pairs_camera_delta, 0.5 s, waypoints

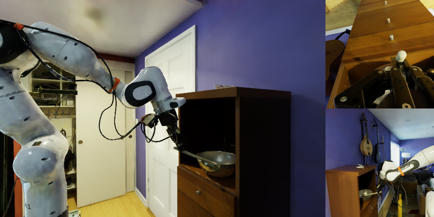R 73 163 659, 36 92 13, -30 -2 96, 9. Camera 533, 0 -100 -1

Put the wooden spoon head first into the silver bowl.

position x=+9 y=-6 z=+13 rotation rx=-0.1 ry=-3.0 rz=-0.7 grip=-9
